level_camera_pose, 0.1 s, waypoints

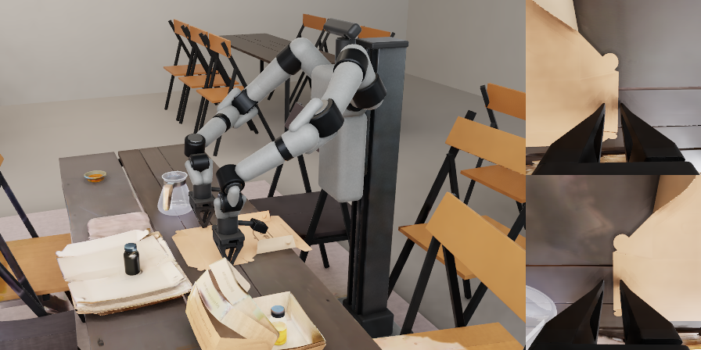R -186 807 1776, 0 100 0, 35 0 -94, 24. L -94 807 1525, 1 100 -2, 34 -2 -94, 23. Camera 821, 0 34 94, 100 0 0
R454702694500600500535500406024 L477702631501600498534498406023

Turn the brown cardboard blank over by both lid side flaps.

R466694691485599493536499407044 L487697639485599494535499406044
